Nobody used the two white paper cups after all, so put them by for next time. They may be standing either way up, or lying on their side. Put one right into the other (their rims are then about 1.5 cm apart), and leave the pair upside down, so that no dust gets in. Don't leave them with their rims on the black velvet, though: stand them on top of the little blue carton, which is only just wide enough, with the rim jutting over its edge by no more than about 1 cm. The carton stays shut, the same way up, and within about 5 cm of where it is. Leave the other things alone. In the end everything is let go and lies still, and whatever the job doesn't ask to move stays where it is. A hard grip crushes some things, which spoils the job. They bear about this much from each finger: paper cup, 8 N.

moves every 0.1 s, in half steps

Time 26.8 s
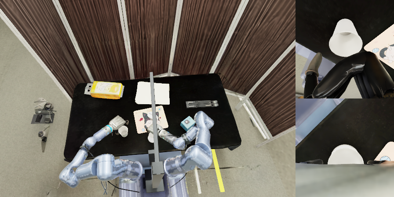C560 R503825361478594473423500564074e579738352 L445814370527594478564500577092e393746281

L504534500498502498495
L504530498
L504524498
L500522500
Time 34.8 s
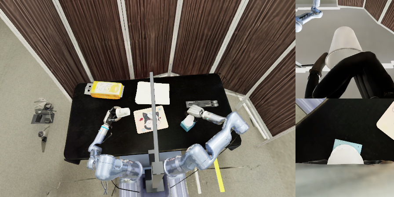C560 R575807388476593473423498563055e609706335 L443790391580441508490500599066e417770299

R500504500
hold
hold
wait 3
R502500498500500498530 L529502494
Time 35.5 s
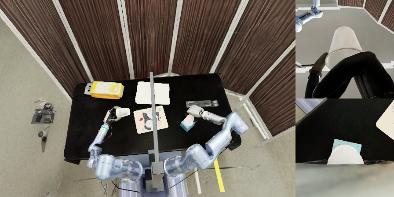C560 R575808388475593473423498564059e609706335 L444790391580441508490499599066e417770298

R502500498500500498530 L559502489
R502482500500500500517 L576506484498500500500
R502466502500500500505 L569508487
R500464502 L557508491
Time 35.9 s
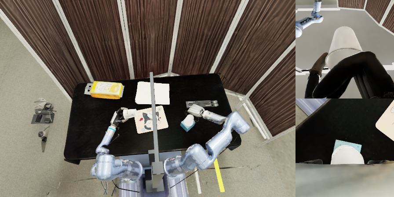C560 R575804388475593473423498564075e609703334 L458790389580441508490500599066e422773290

R496468502497500508500 L559504491e514506475
R494470500495502516500 L565504489498498500500e502500478
R496474502497502514500 L563502489
R484480499494504520500 L559502491
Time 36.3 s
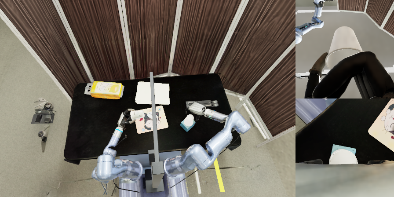C560 R574799388467590471425494565075e609702334 L469791387581442509489500599066e424774286

R474484498492506525500 L565500493
R474488498492504523500 L559498493498498496500
R462484499492506525500 L557496495496498496500
R446480500491508531500 L562492497
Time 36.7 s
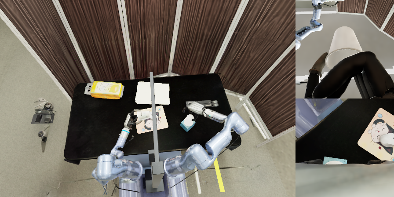C560 R567795388448579467431484570075e609706335 L483791385581443510487500599066e424774287

R456484500494504524500 L548492498
R454486500494504522500 L518496499
R442482501492506527500
R444484500492506523500 Le486494519
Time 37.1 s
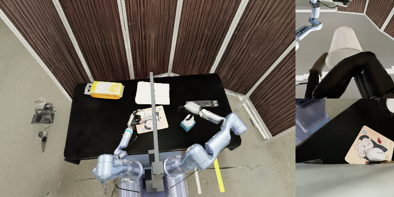C560 R557792388434566465437476574075e609710336 L488790385580442511488501599066e424774289

R446484500492506521500 Le484494523
R436484501492506525500 L496498502
R436486499492506525500
R438486501492506525500
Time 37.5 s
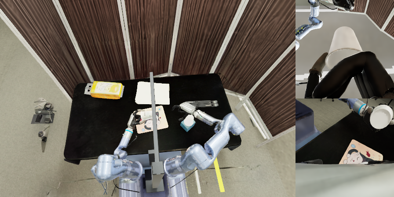C560 R545790388422552465445471578075e608715337 L487790385580441510488501599066e422773291

R434484501490508527500
R438486499490506523500 Le488494523
R438488499492506525500 Le486492525
R432486503492508527500
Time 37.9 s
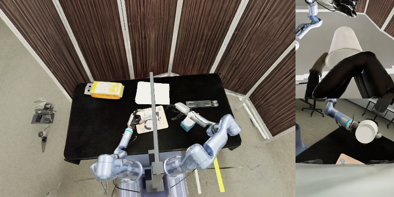C560 R532787388413535466455467583075e607721338 L487790385580441510488501599066e421772293

R440488497492506523500
R450488500492506523500
R454490502492506525500
R456490500492506523500 Le490494523
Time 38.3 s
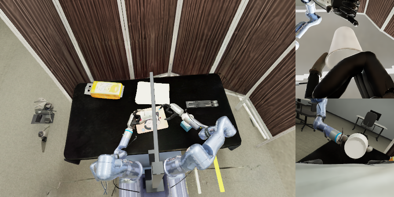C560 R521785388407517468464465587075e604730338 L487790385580441511488501599066e420772293

R474494500495504514500 Le490494523
R480494500495504514500
R478494500495504516500
R478494500495504516500
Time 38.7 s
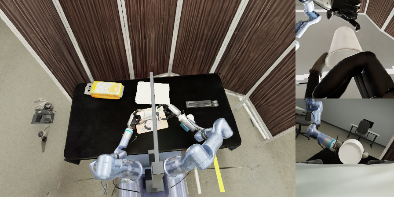C560 R516784388405506470470466589075e602735338 L487790385580441511488501599066e419771295

R484494501497504514500
R486496501497504512500 Le494494522
R490496501497502508500 Le494494524
R490496501495504516500
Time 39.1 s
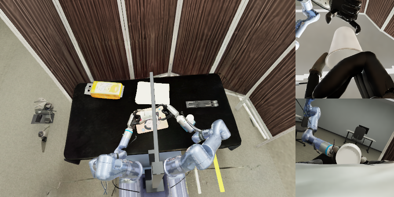C560 R514784388404497472475466591075e601740338 L487790385580441511488501599066e418771297

R488494503494506526500
R486498499492506523500
R494496500497504512500
Le499496516
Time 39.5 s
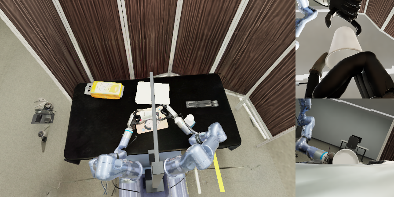C560 R512783387404485476482467593075e598746336 L487790385580441511488501599066e418771298

Le499498514
hold
hold
hold
hold
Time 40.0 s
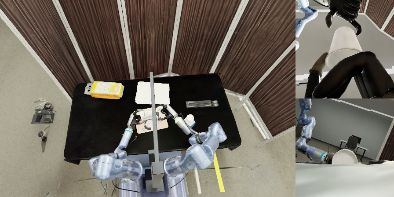C560 R512783388404484476482467593075e598746336 L487790385580441511488501599066e417770299

hold
R482504499500498500495
R468506497500498500495
R468506497
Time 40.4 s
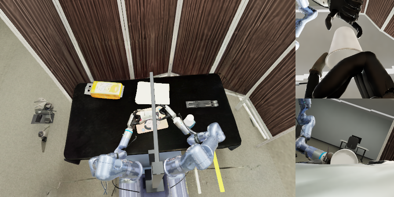C560 R509784388404484475482467592075e596748336 L487790385580441511488501599066e417770299

R476506498
R478506498
R478506496
R482504499
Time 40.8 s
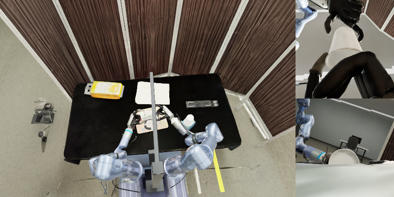C560 R505785387404484476482467593075e594749337 L487790385580441511488501599066e417770299

R484506499
R484506499
R482506497
R484504497
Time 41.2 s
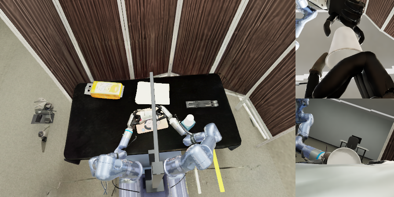C560 R502786387404484476482467593075e593751337 L487790385580441511488501599066e417770299

R490502499
R496500500
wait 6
R500502500500500498495
R500502500500500498495
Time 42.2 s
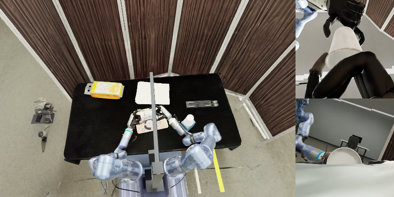C560 R501786387404485475481467592074e592751337 L487790385580441511488501599066e417770299

R500500500500500500491
R500500500500500500491
R500500500500500500491
R500500500500500500491
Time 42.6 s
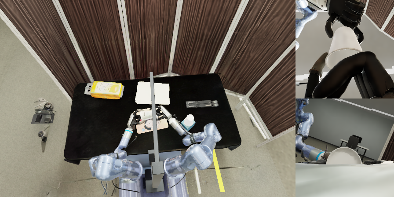C560 R501786387404485475481467592058e592751337 L487790385580441511488501599066e417770299

R500500500500500500494
hold
hold
hold
L500502500500500500535
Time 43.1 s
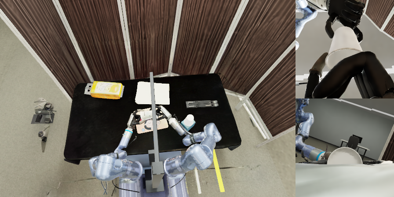C560 R501786387404485475481467592055e593750337 L487790385580441511488501599071e417770299

L498502500500500500535
R516496501501500492500 L482506499500500498519
R532490503501498482500 L464508495500500498505
R548492504502500472500 L444516496
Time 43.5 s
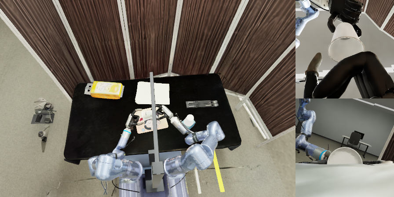C560 R505784387404493475478467592055e597745338 L482791384579440511488502599092e416769299

R550498502505500466500 L432518493
R534500501502500476500 L452514494
R536498501500500480500 L454512494
R546498498500498476500 L443516491
